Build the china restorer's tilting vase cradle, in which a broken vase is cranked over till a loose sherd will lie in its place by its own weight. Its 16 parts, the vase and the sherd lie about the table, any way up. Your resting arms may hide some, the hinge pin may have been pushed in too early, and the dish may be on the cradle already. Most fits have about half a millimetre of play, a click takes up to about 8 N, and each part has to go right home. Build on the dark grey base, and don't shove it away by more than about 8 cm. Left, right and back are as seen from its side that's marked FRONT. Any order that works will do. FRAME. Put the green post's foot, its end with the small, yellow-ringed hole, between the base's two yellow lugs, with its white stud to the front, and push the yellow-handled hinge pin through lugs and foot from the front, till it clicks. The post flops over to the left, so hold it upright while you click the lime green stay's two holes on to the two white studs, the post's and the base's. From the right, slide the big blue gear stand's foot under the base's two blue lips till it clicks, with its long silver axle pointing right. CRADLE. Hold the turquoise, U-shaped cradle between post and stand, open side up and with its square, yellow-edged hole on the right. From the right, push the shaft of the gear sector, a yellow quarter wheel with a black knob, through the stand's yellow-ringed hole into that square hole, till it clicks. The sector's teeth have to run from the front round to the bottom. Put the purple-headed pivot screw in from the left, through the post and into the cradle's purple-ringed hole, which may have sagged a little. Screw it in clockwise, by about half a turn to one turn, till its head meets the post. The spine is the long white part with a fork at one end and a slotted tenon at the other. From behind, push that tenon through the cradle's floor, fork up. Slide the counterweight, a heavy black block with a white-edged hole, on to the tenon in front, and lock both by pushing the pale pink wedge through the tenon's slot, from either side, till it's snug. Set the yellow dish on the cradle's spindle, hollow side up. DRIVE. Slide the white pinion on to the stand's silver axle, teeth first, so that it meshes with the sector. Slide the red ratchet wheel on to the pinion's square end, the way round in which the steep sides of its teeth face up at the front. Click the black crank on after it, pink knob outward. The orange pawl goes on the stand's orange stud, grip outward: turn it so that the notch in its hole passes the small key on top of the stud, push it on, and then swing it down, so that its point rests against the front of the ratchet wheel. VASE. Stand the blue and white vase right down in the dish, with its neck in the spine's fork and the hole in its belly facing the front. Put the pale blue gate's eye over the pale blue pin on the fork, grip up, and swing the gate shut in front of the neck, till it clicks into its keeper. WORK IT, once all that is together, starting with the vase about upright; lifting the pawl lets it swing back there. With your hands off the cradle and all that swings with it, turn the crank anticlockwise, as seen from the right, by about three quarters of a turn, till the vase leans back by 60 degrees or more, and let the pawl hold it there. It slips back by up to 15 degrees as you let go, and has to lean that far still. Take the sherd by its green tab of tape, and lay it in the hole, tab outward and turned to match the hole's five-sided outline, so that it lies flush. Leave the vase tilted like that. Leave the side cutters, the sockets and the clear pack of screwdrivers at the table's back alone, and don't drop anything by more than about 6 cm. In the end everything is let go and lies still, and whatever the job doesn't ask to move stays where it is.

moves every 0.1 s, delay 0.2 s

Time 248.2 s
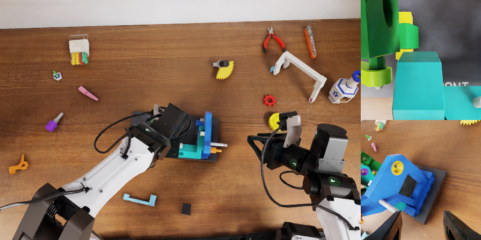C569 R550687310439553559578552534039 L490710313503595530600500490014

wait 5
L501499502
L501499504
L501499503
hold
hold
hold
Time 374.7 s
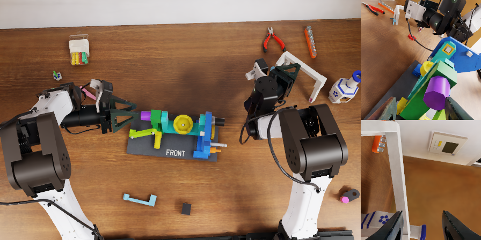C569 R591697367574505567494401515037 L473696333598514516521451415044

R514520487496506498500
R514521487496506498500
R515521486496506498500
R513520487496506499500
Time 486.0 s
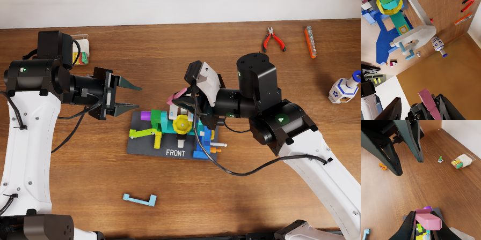C569 R499651320412539526532511594013 L479654323579559518517452586036

R509490485475506507490
R507492481475505507490
R505493479475505507490
R503496476475505507490
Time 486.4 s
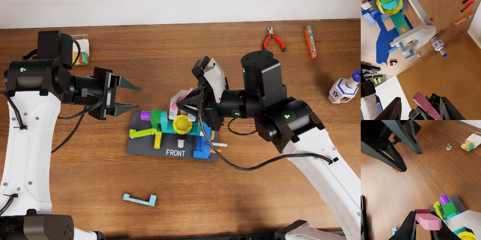C569 R502652317412543520537537585013 L479654323579559518517452586036

R502501474474505506490
R501511469472505504490
R499521464470505503490
R497527462469504502490
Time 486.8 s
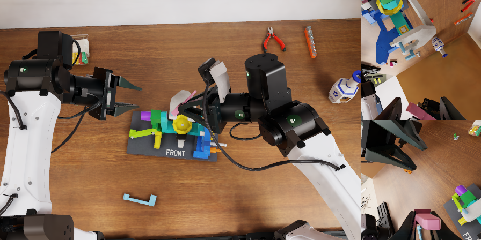C569 R502650313411542517540557571013 L479654323579559518517452586036

R497527464469505501490
R496525467470505501490
R495523469471506501490
R494520473471506501490
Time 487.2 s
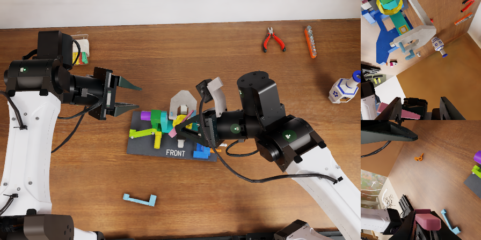C569 R500656303411545509543576549013 L479654323579559518517452586036

R494518476471506501490
R492514483471507502490
R489512486470507502490
R485509492469506502490
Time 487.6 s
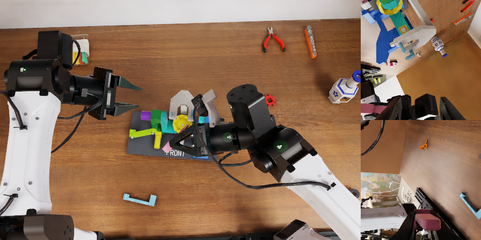C569 R497661297411545502544587524013 L479654323579559518517452586036

R482511497468505502490
R488510498476504501490
R494507501484502501490
R497505503490501502490
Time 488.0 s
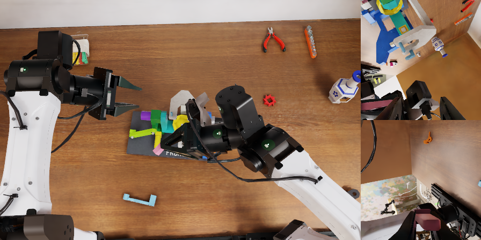C569 R492663297410543497543590496013 L479654323579559518517452586036

R498507506493500502490
R500507506495500501490
R501506505496499501490
R501505506497499502490
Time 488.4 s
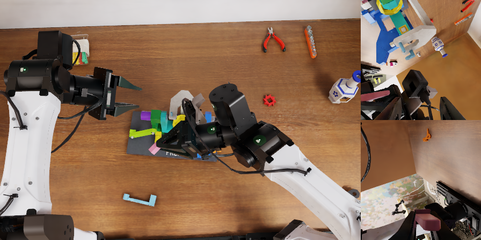C569 R490665298409542495542589485013 L479654323579559518517452586036

R501503507497500502490
R501503507497500502490
R502503505
R502501504
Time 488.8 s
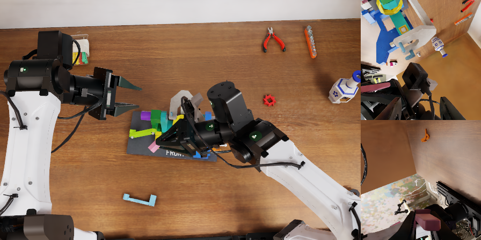C569 R489668300409542494542589482013 L479654323579559518517452586036

R502499502
R502498501
R502498501
R502498501
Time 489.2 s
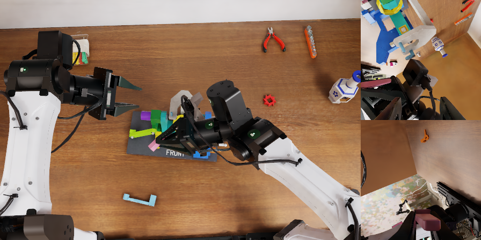C569 R489669301409541493542589480013 L479654323579559518517452586036

R502498501
hold
hold
hold
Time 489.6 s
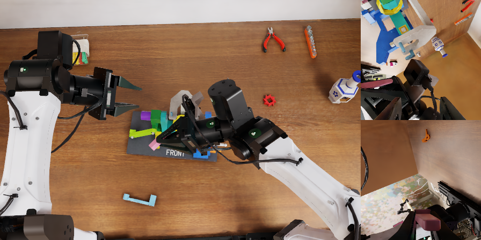C569 R490668301409540493541589480013 L479654323579559518517452586036

hold
L491493502508502501500
L482486503516503502500
L483485499522506502500
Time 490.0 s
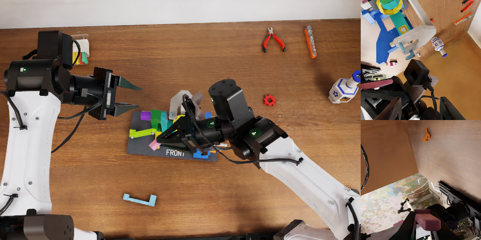C569 R490668301409540493541589480013 L479654323578559518517452586036

L490487492526510502500
L498488484528513502500
L500492481528514502500
L501497481526514502500
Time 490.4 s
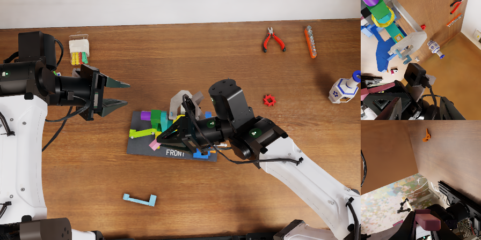C569 R490668301409540493541589481013 L473651323577558526522438575036

L502500481526513502500
L503502481526513503500
L503502479526513503500
L503503480526513504500
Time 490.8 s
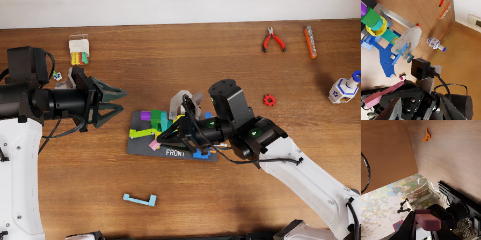C569 R490668301409540493541589481013 L472650318578554532532422554036

L504504480526513504500
L504506480526513504500
L504507480526513504500
L505508480527513505500
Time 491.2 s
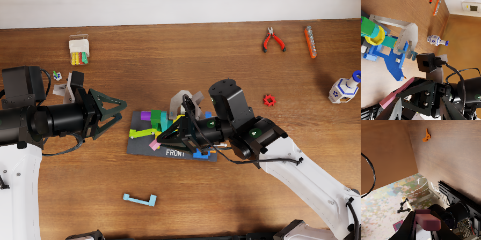C569 R490668301409540493541589481013 L472650313578550537542414529036

L505509480527513505500
L506510480526512505500
L506511481526512506500
L506512481526512506500
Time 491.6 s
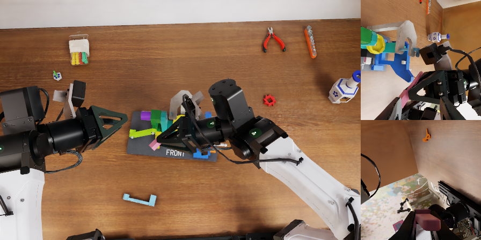C569 R490668301409540493541589481013 L472652307579545542549413501036

L506513482526512506500
L506515482526511507500
L507516482525511507500
L507517482525511507500
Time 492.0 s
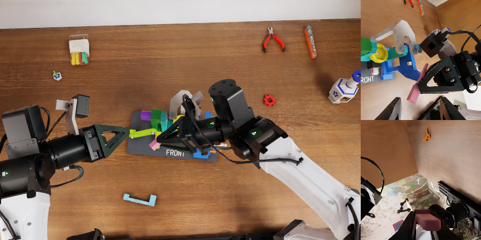C569 R490668301409540493541589481013 L473655303579541545555421474036

L507518484525511508500
L508520484525511508500
L509519485523510507500
L508516487517509505500
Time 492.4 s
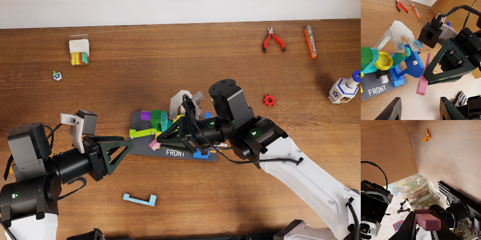C569 R490668301409540493541589481013 L474659298579536549559436451036

L510514492512507503500
L512512496509506502500
L512513496506505501500
L511515496502503500500
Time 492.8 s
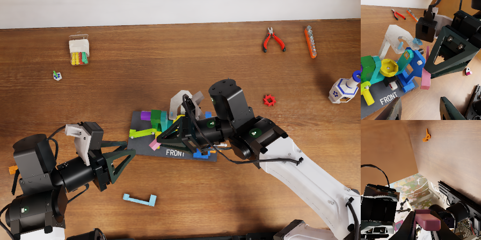C569 R490668301409540493541589481013 L476661296580532551560452436036

L510517497501502500500
L510517498500501501500
L508516498500501501500
L505515498
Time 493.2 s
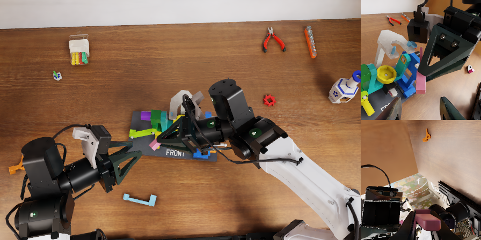C569 R490668301409540493541589481013 L479662296581529550558459430036

L503514498
L503512498
L503511498
L503511498
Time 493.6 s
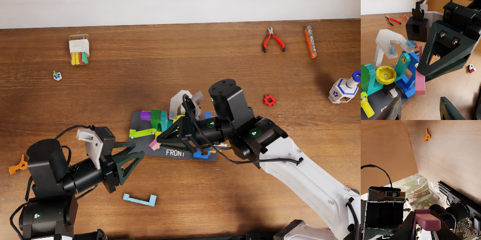C569 R490668301409540493541589481013 L480663296581529551558460429036

L502511498
L502509498
L501504499
L501502499
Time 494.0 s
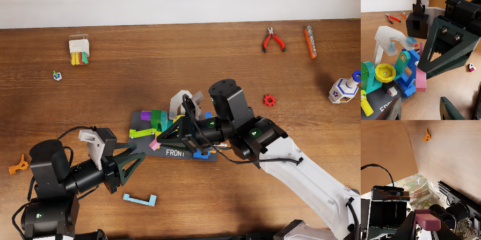C569 R490668301409540493541589481013 L480665296581530550558459430036

hold
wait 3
L505502503
L510504507
L511506508
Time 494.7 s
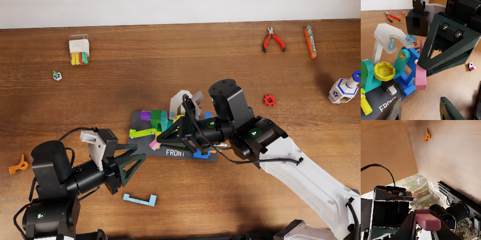C569 R490668301409540493541589481013 L481666296582530550558460429036

L509508508497498499500
L508508508496497499500
L507509507496497500500
L503507506496497500500
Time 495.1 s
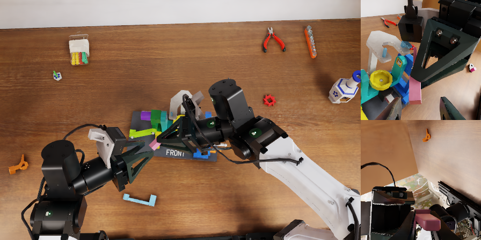C569 R490668301409540493541589481013 L485666297583527549556463426036

L502506506497498500500
L503505506497498500500
L503505504
L503505504
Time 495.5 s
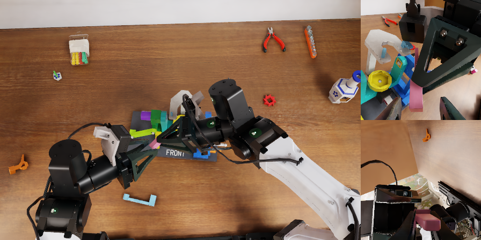C569 R490668301409540493541589481013 L487667299582528550557461427036

L503505505
L504504505
L503505505
L501504504
